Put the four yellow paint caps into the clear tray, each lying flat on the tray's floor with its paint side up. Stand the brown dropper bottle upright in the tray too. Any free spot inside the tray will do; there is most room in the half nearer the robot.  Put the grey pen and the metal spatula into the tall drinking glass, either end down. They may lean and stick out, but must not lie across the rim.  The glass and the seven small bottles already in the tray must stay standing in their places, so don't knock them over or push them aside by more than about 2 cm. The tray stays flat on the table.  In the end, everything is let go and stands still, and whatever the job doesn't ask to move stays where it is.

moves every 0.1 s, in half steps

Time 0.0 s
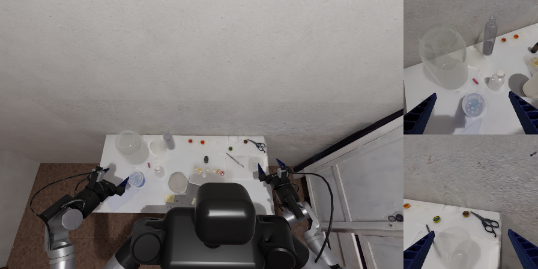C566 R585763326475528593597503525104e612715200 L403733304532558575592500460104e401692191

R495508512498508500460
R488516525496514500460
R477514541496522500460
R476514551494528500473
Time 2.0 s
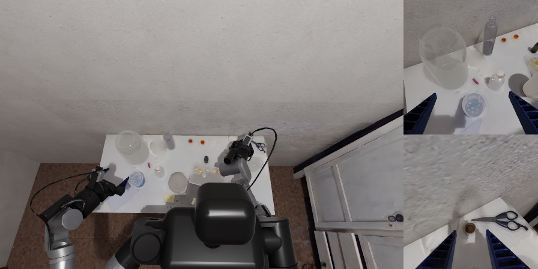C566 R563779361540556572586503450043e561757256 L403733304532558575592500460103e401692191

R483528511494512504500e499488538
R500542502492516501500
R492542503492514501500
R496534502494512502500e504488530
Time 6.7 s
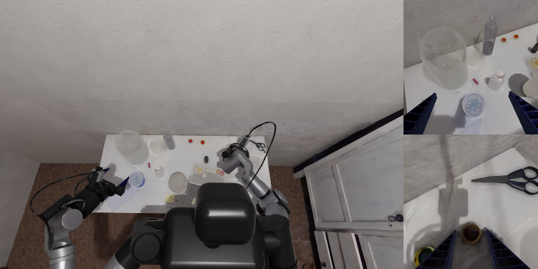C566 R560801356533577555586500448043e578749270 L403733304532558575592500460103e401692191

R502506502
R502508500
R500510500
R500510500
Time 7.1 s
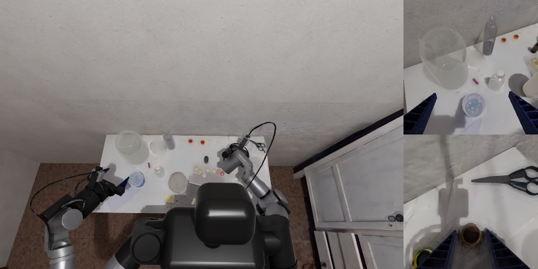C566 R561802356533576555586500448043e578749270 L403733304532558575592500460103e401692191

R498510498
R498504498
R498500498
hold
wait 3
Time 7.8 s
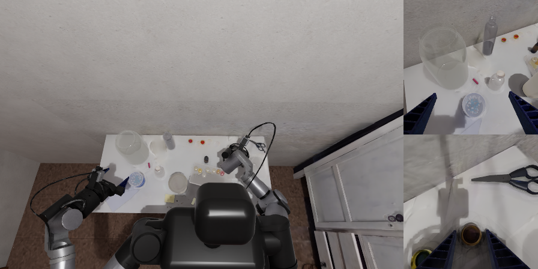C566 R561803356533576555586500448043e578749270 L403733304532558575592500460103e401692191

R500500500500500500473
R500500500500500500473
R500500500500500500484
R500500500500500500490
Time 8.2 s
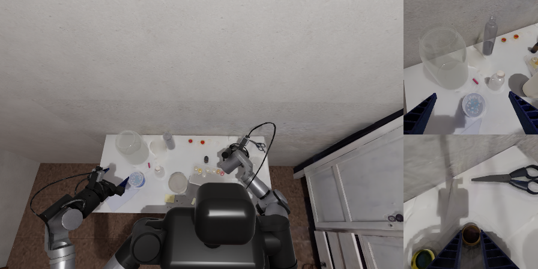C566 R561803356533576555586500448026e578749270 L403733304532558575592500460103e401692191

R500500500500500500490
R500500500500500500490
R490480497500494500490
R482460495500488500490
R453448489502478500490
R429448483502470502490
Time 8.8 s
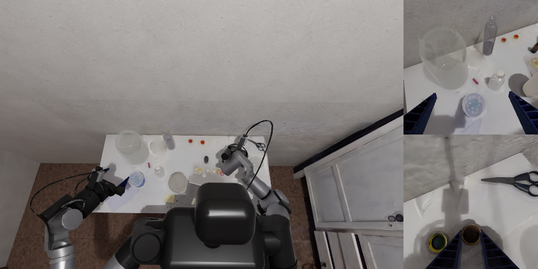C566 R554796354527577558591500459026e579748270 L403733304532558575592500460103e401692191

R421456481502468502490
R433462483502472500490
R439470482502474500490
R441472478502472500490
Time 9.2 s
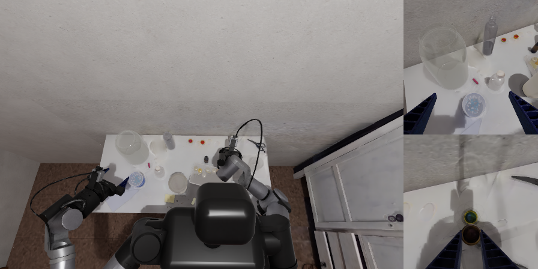C566 R540789350514576563598500478026e579748270 L403733304532558575592500460103e401692191

R440472474500470500490
R455480481500478500490
R462484471502476500490
R459486453500468500490
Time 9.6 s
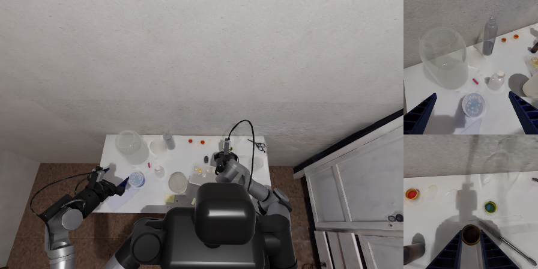C566 R530785343501577564600500498026e581748270 L403733304532558575592500460103e401692191

R470492464500478502490
R474492464502480502490
R468492448502472500490
R471494454500476500490
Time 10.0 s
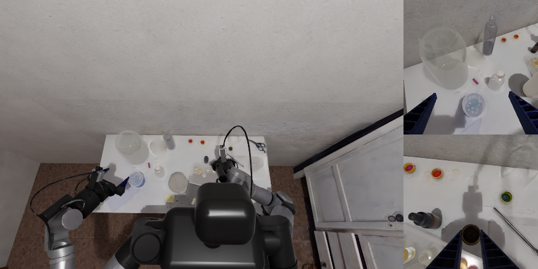C566 R524783334490576564599500515026e585748267 L403733304532558575592500460103e401692191

R471496454500478500490
R466496446500472500490
R467498450500476500490
R471508454500478500490
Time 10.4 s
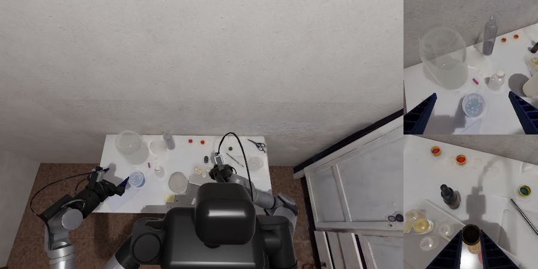C566 R518783324479576561595500532026e588748264 L403733304532558575592500460103e401692191

R468520446500474500490
R470522446500476500490
R477536458500484502490
R482546471500490502490
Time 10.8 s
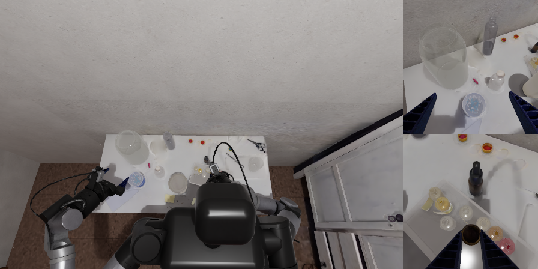C566 R512788315470576558589501545026e591748259 L403733304532558575592500460103e401692191

R490552475498492498490
R491540481500492498490
R499524492
R502522496
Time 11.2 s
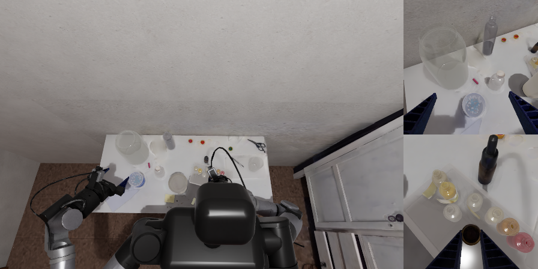C566 R510795312468576556587501549026e592749256 L403733304532558575592500460103e401692191

R502522500
R502524498
R502520500
R502518500
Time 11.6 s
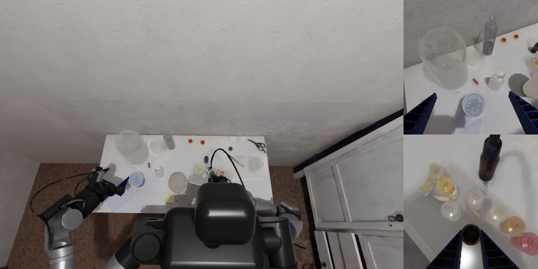C566 R510799312468576556587501549026e592749255 L403733304532558575592500460103e401692191

R502516500
R502516500
R502516500
R502512500
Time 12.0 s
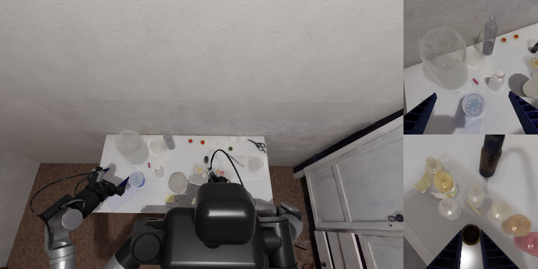C566 R510802312468576556587500549026e592749254 L403733304532558575592500460103e401692191

R502506502
hold
hold
hold
R500500502500502500514
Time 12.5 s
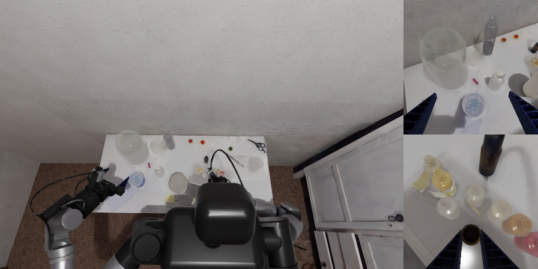C566 R510802312468576556587500549027e592749254 L403733304532558575592500460103e401692191

R500500500500502500509
R500500500500500500505
hold
hold
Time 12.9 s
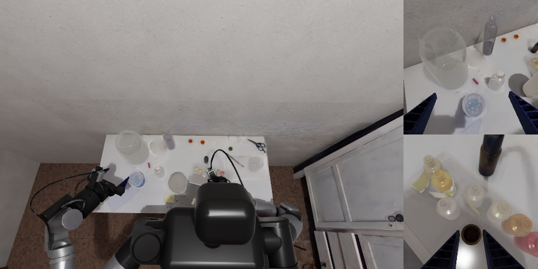C566 R510802312468576556587500549034e592749254 L403733304532558575592500460103e401692191

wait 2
R502482498496500498500
R504466494494498496500
R493434508492500497500
R491420513488502495500
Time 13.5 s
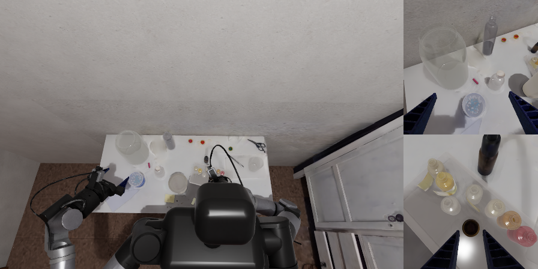C566 R511795311471582550587501549034e588749260 L403733304532558575592500460103e401692191

R481414545494510498500
R478424565496520498500
R481438573492526497500
R483446575490528495500
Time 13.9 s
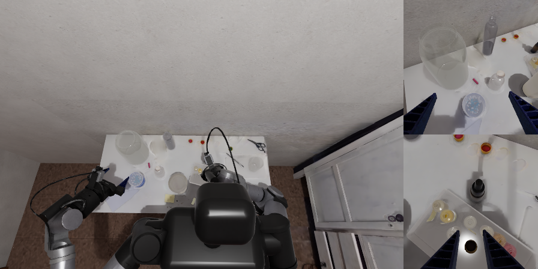C566 R507781322481585548593501536034e575747275 L403733304532558575592500460103e401692191

R490466553492524495500e466444588
R494482534494516498500
R499494520494510496500
R497494516494510498500e496466536
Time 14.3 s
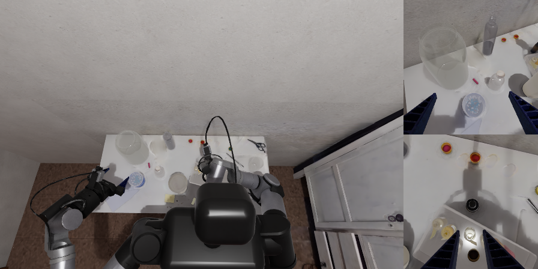C566 R506778329488588545597501524034e570739287 L403733304532558575592500460103e401692191

R499494514496508498500
R499502512494510498500
R497506510492514497500e490474525
R499504510494510500500e498468526
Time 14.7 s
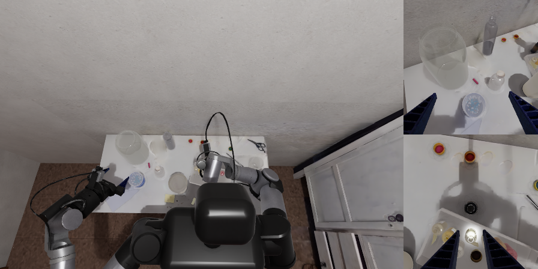C566 R506778331492590542599501516034e568734291 L403733304532558575592500460103e401692191

R501500508
hold
hold
hold
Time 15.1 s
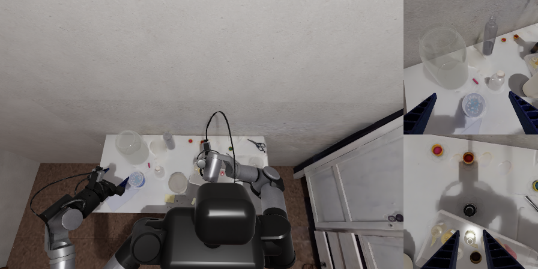C566 R506778331493591542599501516034e569732292 L403733304532558575592500460103e401692191

R495524510500500498517
R493548518500500498517
R497556518500500498510
R499550516e511486509
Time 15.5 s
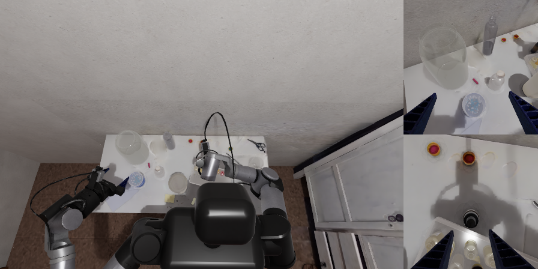C566 R504787334493590542599500516051e568733292 L403733304532558575592500460103e401692191

R497540514e509480513
R503528516
R501520508
R502516506
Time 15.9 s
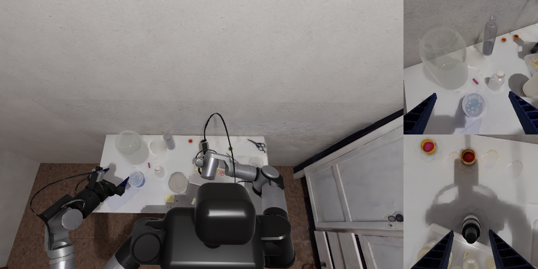C566 R504792337494590542599500516051e569731293 L403733304532558575592500460103e401692191

R500518504
R500518504e504490506
R498516504e503488508
R501510508
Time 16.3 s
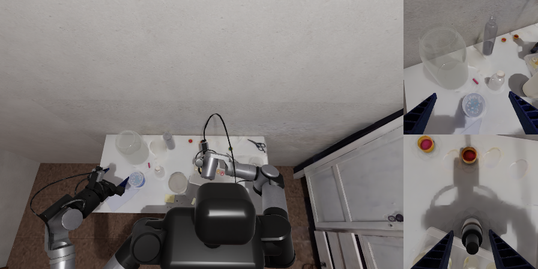C566 R504795338493590542599500516051e569730294 L403733304532558575592500460103e401692191

R502512504
R500512504
R500510502
R500504500
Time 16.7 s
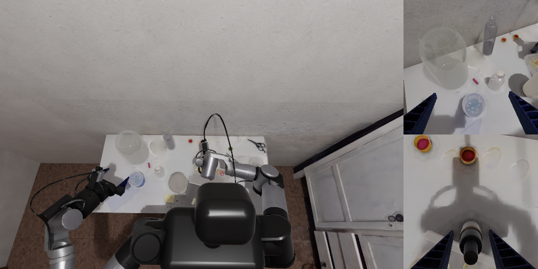C566 R504797339494590542599500516051e569731294 L403733304532558575592500460103e401692191

hold
hold
R498502498500500502461
R498502498500500502461
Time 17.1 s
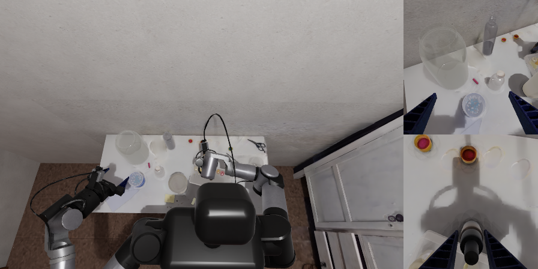C566 R504797339493590542599500516033e569731294 L403733304532558575592500460103e401692191

R500500500500500500474
R500500500500500500485
R500500500500500500485
R500500500500500500485
R502478502
R506456502
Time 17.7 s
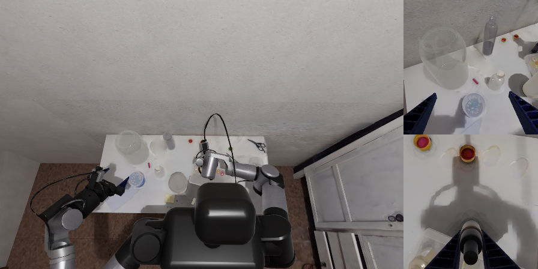C566 R505795338494591542599500516028e570730294 L403733304532558575592500460103e401692191

R514430499
R523420488
R520434465
R518456447e531472510
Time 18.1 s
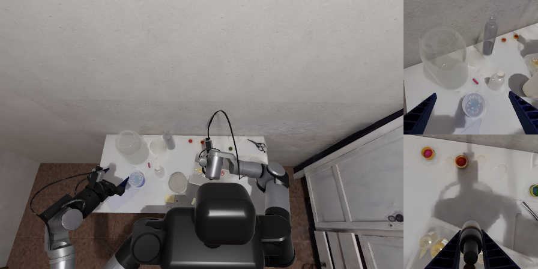C566 R509782333494591542599500515028e574726296 L403733304532558575592500460103e401692191

R514472443e529468512
R512482445
R507492432
R505500432
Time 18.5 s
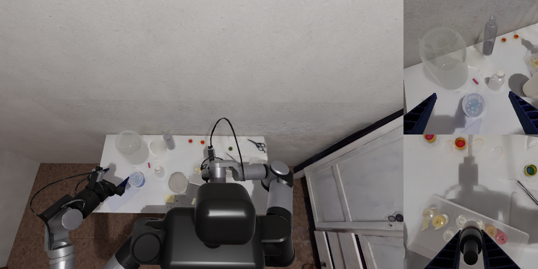C566 R512779321494590542599500515028e577723297 L403733304532558575592500460103e401692191

R494512435e497486510
R484524435e485484513
R486522445
R477532462
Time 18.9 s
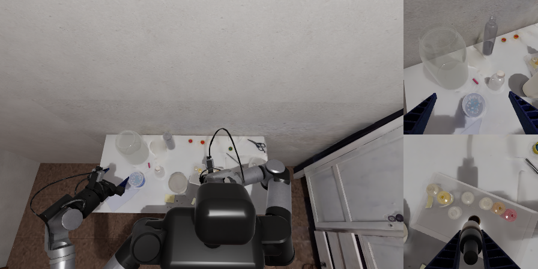C566 R509783310493590543599500515028e574723298 L403733304532558575592500460103e401692191

R471540478e471496508
R475540482e473486514
R481528491
R488518495
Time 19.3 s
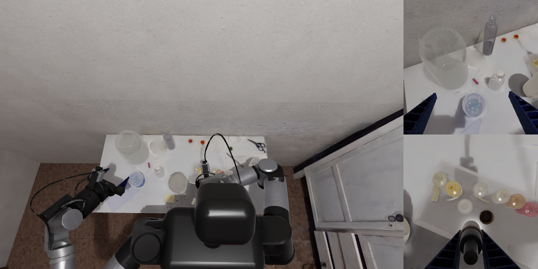C566 R504789307493590542599500516028e569722299 L403733304532558575592500460103e401692191

R496518500e493482510
R498520500e497478512
R502518504
R502516504
